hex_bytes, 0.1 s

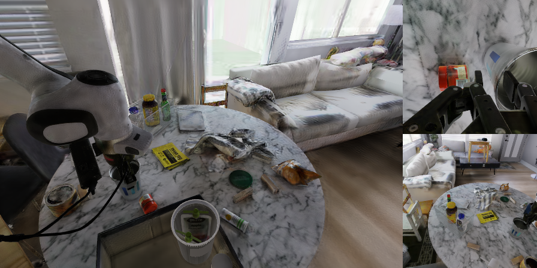R -222 467 407, -8 99 10, -56 -13 82, 32. Camera 576, 0 58 82, 100 0 0

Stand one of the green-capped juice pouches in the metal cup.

800800800800800800A5B
